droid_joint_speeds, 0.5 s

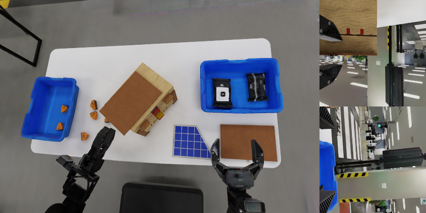R joints 36 0 -17 -115 -18 -20 21, 364 -332 227, 100 2 6, 3 -100 -7, 103. L joints 31 34 -24 -121 104 -13 -18, 358 119 188, 92 -39 -1, 1 0 100, 44. Camera 296 -199 855, 23 18 -96, 6 -98 -17

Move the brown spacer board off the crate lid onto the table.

[0.00, 0.00, 0.00, 0.00, 0.00, 0.00, 0.00, 0.00, -0.21, -0.08, -0.04, 0.09, 0.02, 0.05, 0.11, 0.77]
